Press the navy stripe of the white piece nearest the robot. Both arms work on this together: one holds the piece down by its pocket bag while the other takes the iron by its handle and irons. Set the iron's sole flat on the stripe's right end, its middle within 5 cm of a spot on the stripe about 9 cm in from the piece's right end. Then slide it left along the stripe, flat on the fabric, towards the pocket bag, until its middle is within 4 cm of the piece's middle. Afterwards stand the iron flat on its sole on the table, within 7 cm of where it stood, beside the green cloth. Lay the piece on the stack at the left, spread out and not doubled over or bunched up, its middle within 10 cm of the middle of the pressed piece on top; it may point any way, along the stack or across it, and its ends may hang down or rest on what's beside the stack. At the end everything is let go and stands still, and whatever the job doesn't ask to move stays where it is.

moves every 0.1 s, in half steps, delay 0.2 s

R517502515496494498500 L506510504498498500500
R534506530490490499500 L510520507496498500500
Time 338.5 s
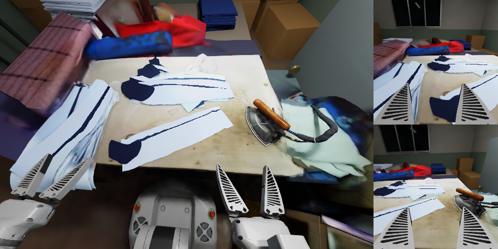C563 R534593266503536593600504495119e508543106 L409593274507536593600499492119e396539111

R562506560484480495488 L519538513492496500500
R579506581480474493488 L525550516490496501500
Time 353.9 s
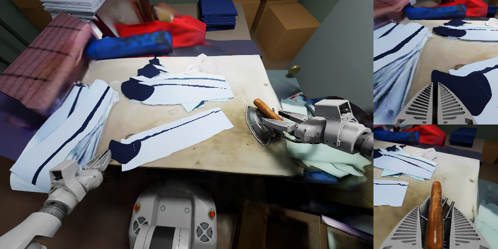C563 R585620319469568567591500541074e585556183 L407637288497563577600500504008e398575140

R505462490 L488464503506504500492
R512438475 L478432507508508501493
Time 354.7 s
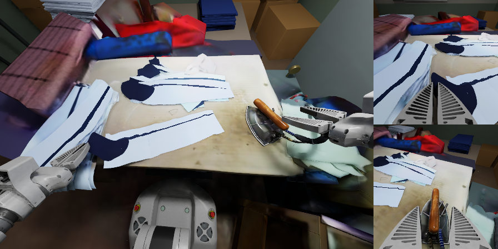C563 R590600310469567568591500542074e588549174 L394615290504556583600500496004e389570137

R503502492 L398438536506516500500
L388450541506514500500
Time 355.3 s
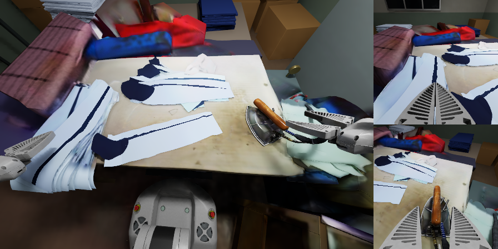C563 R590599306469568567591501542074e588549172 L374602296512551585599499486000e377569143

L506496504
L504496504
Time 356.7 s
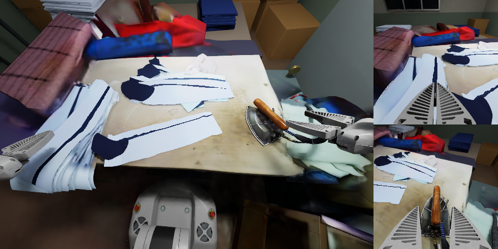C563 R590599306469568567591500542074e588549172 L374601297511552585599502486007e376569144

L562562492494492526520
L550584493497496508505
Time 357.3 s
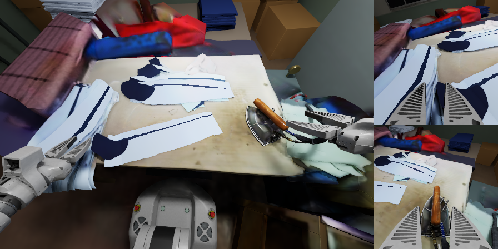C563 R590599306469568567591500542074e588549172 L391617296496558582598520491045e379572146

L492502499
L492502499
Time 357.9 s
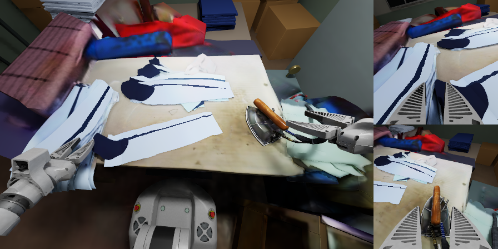C563 R591599306469568567591500542074e588549172 L391620296495558581598520492045e380572145

hold
hold
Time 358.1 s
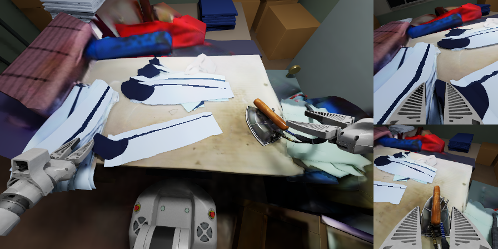C563 R591599306469568567591500542074e588549172 L391620296495558581598520492045e380572145

L498504500
L498508498
L498510500
L500510500
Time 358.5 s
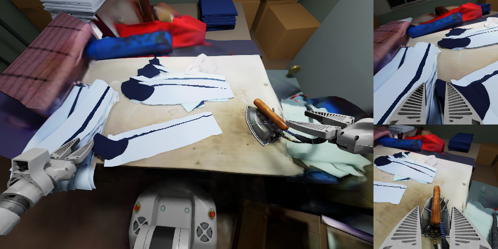C563 R591599306469568567591500542074e588549172 L390620296495558581598520492045e380572145

L500510498
L502510498
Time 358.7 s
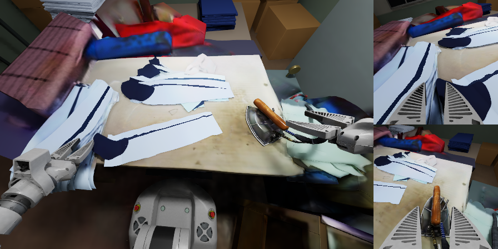C563 R591599306469568567591500542074e588549172 L390621296494558581598521492045e380572145

L502510498500500498500
L502508498
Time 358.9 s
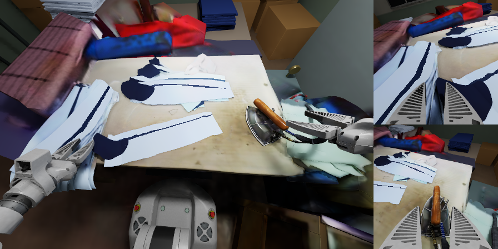C563 R591599306469568567591500542074e588549172 L390622295494558581598521492045e380571144

L502508500
L502510500
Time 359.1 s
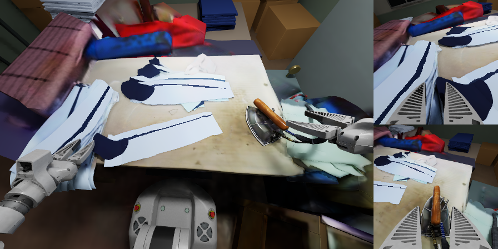C563 R591599306469568567591500542074e588549172 L389623295494558581598520493045e380571144

L502512500502500498500
L504510498
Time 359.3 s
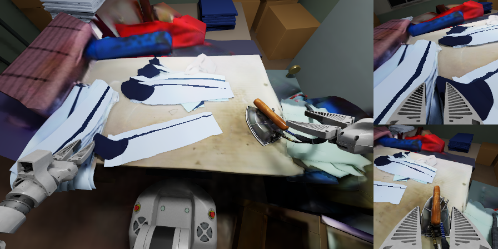C563 R591599306469568567591500542074e588549172 L389624295494558581598520493045e380571144

L504510498
L502510498
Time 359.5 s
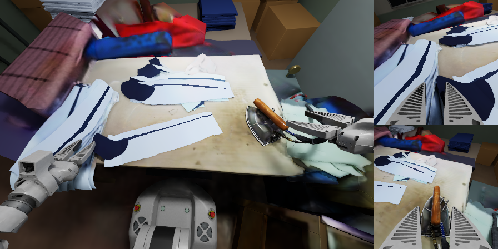C563 R591599306469568567591500542074e588549172 L389625295494557582598520493045e380571143

L502510500
L504510500
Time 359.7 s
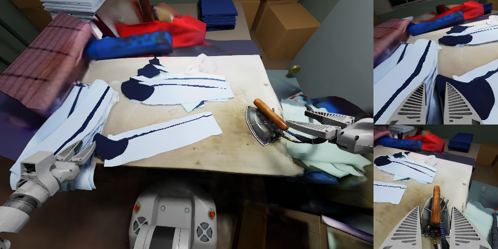C563 R591599306469568567591500542074e588549172 L389626295494557582598520493045e380571143

L504510500
L504510500
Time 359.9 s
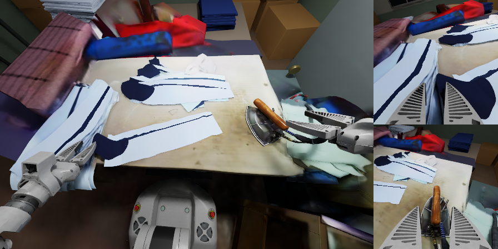C563 R591599306469568567591500542074e588549172 L389627295494557582598520493045e380571143

L504510500
L504510500
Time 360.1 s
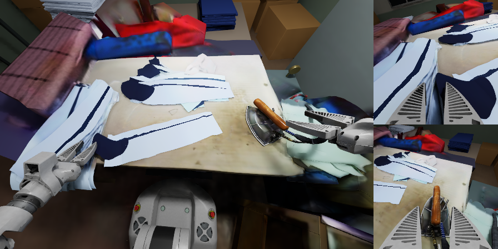C563 R591599306469568567591500542074e588549172 L389628295494557582598520493045e381571143

L500500500
L500500500
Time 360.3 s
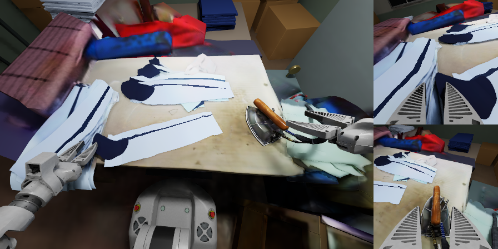C563 R591599306469568567591500542074e588549172 L389629295494557582598520493045e381571143

hold
hold
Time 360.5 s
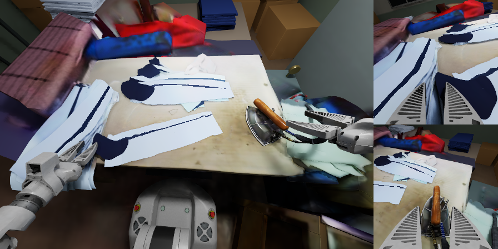C563 R591599306469568567591500542074e588549172 L389629295494557582598520493045e381571143

hold
L502500500
L502496500
L502496500500500500460
L502498500500500500460
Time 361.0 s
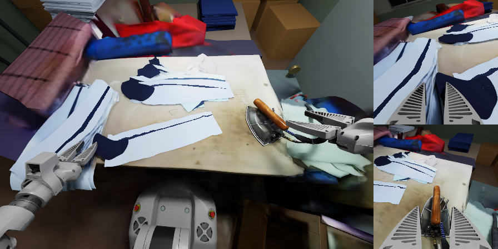C563 R591599306469568567591500542074e588549172 L389629295494557582598520493045e381571143

L504500500500500500473
L504500500500500500492
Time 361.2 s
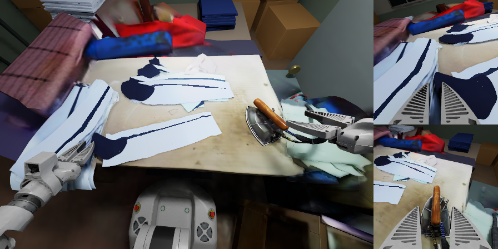C563 R591599306469568567591500542074e588549172 L388628295494557582598520493018e380571143

L504500500500500500492
L504500500500500500492
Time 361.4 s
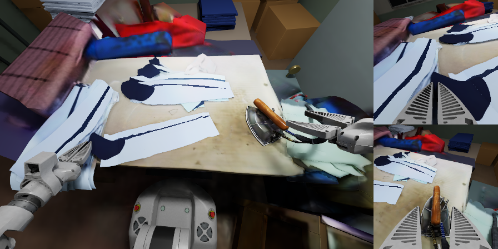C563 R591599306469568567591500542074e588549172 L388628295494557582598520493009e381571143

hold
hold
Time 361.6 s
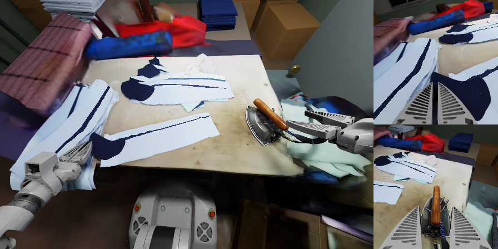C563 R591599306469568567591500542074e588549172 L389628295494557582598520493009e381571143

hold
hold
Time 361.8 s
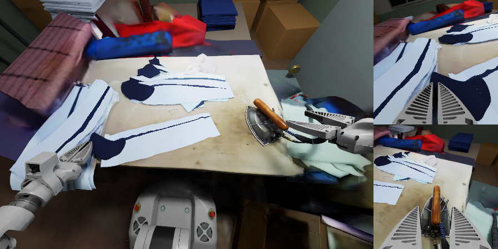C563 R591599306469568567591500542074e588549172 L389628295494557582598520493009e381571143

hold
L492482502502502494492
L484464503503502488492
L470440506503504482492
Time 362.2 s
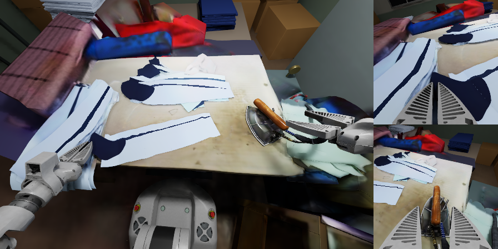C563 R591599306469568567591500542074e588549172 L389628295495557582598519493009e381571143

L460426508503506478492
L445420515505506478492
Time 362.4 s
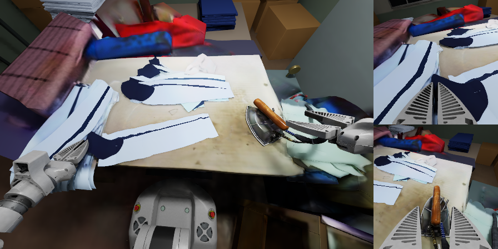C563 R591599306469568567591500542074e588549172 L386623296498556583599514492009e380570142

L435424520507506480492
L414432527505508488492
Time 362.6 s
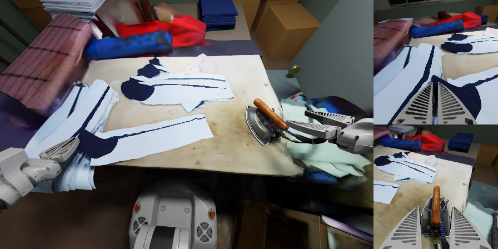C563 R591599306469568567591500542074e588549172 L382618296502556583599509491009e379569142

L398436530506508496492
L386446535506508500492
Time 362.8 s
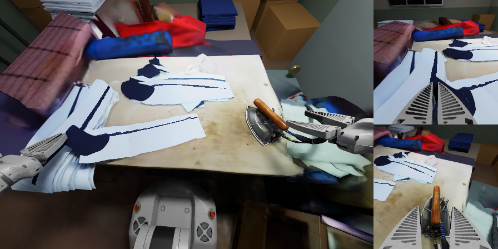C563 R591599306469568567591500542074e588549172 L373608298509554584599501489009e375569144

L380454536508508500492
L374468536504506500492
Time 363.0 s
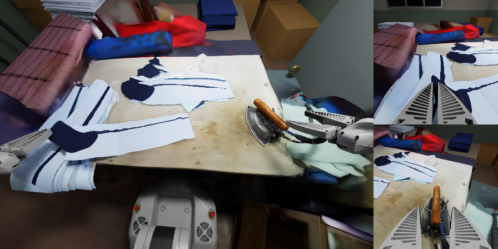C563 R591599306469568567591500542074e588549172 L362603301512553584599500486009e369567148

L370480536
L368490536496500502492
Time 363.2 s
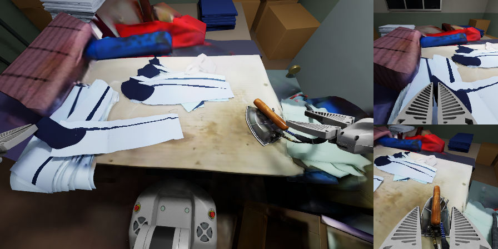C563 R591599306469568567591500542074e588549172 L350600304514551585599500484008e363564152

L366500534494500502492
L364508533494500504492
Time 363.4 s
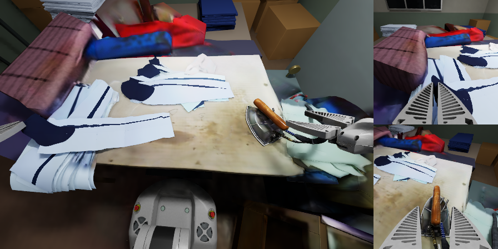C563 R591599306469568567591500542074e588549172 L337600307515552584599499484008e357560157

L366516532494500504492
L381520527494500504492
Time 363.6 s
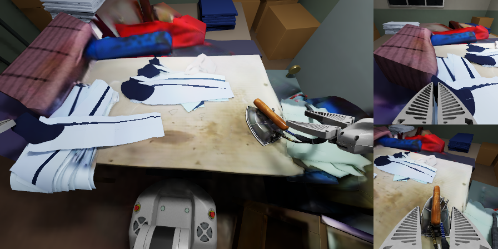C563 R591599306469568567591500542074e588549172 L324601309514554583599499484008e351555164

L393520525494500504492
L413534519492498502492
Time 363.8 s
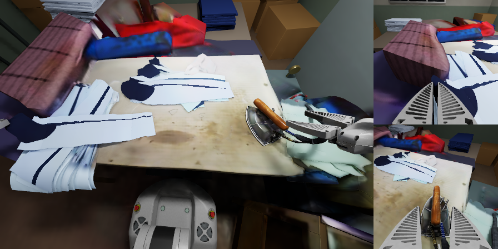C563 R591599306469568567591500542074e588549172 L312605312514557581599499484008e346550172

L427540517492498502492
L451536513
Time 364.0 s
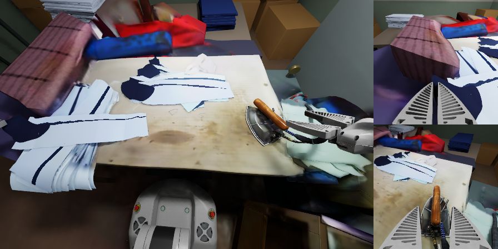C563 R591599306469568567591500542074e588549172 L303610313514560579599499484008e344546180

L465526510500498504492
L482526507
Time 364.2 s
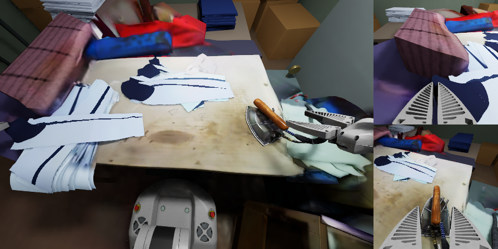C563 R591599306469568567591500542074e588549172 L298615314513563577599498484008e343543185

L490526505
L494514504
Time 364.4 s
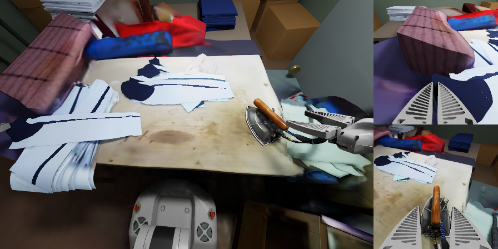C563 R591599306469568567591500542074e588549172 L294619314512563576599499485008e343543190

L496502504e499494510
L498496504
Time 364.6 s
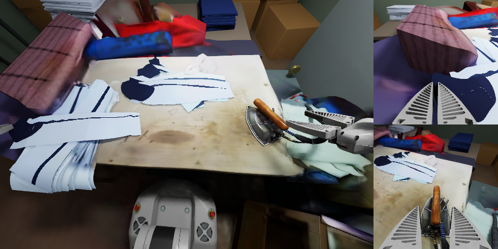C563 R591599306469568567591500542074e588549172 L294622315512563576599500485008e343543192

L496494500
L498496500
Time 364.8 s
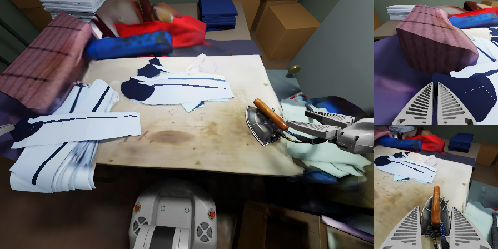C563 R591599306469568567591500542074e588549172 L294622315512563577599500485008e343543192

L498494502
L498496502
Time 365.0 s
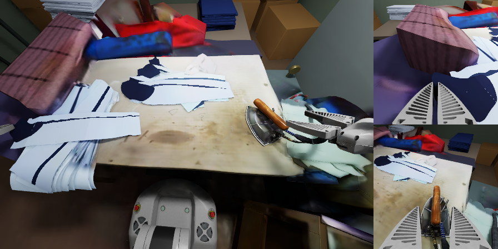C563 R591599306469568567591500542074e588549172 L293622315511563576599500485008e343543192

L498496502
hold
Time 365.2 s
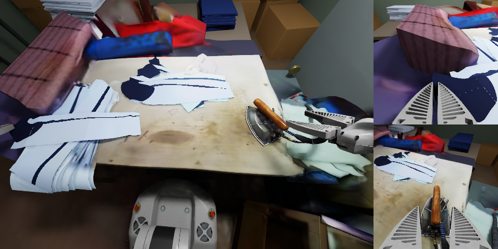C563 R591599306469568567591500542074e588549172 L293622315512563577599500485008e343542192

hold
hold
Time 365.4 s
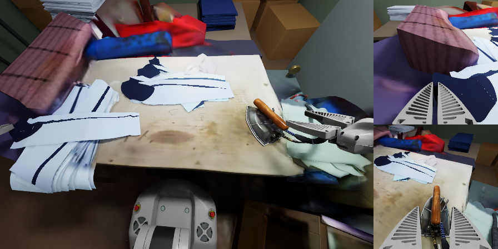C563 R591599306469568567591500542074e588549172 L293622315511563577599500485008e343542192

hold
L500500500500500500538
L500500500500500500538
L500500500500500500529
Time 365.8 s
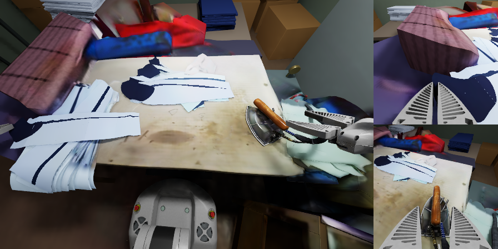C563 R591599306469568567591500542074e588549172 L293622315511563577599500485012e343542192

L500500500500500500505
hold
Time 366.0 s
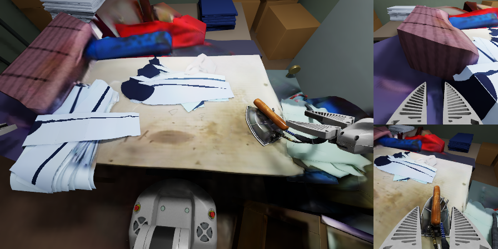C563 R591599306469568567591500542074e588549172 L293622315511563577599500485040e343542192

hold
hold
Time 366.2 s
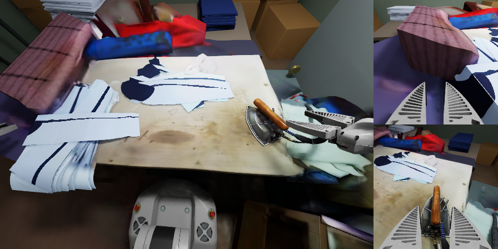C563 R591599306469568567591500542074e588549172 L293622315511563577599500485044e343542192

L499484490
L499468480
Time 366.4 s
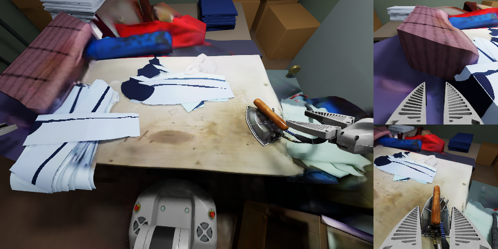C563 R591599306469568567591500542074e588549172 L293622315511563577599500485044e343542192

L495458458500500498500
L494452442502502498500
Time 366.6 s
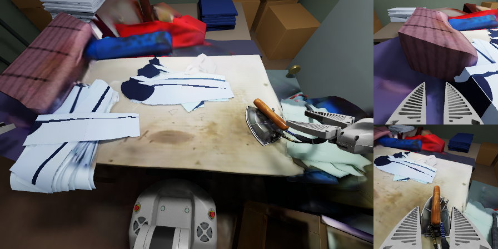C563 R591599306469568567591500542074e588549172 L293618315511562578599500485044e342542190

L496456432512502497500
L497466426518500497500
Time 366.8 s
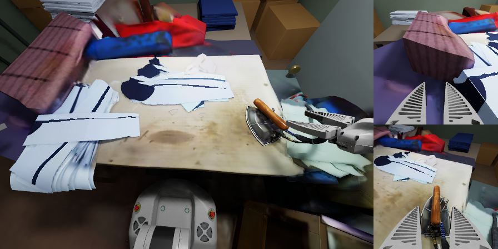C563 R591599306469568567591500542074e588549172 L292612311512561579599500485044e342541185

L500486438516500495500
L501496454510502497500
